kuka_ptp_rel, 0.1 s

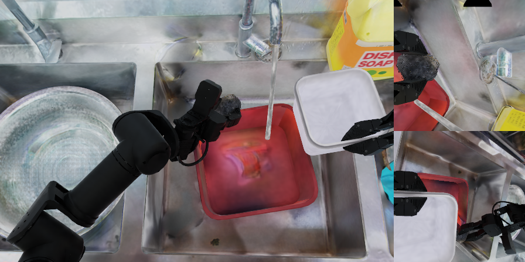R joints -5 -70 0 -115 -19 15 86, 385 -260 385, -3 58 -81, 98 17 9, 10. L joints -36 28 -46 -100 59 55 26, 541 -4 226, 60 -36 -72, -53 -85 -2, 43. Camera 145 13 1100, 35 7 -93, 2 -100 -7

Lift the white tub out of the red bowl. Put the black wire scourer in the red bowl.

R: PTP_REL {A1 -0.17, A2 -0.02, A3 0.10, A4 0.95, A5 0.10, A6 -0.50, A7 0.19}
R: GRIP(0.0)
L: PTP_REL {A1 -0.05, A2 0.01, A3 -0.48, A4 -0.03, A5 -0.01, A6 0.06, A7 -0.25}
L: GRIP(0.0)
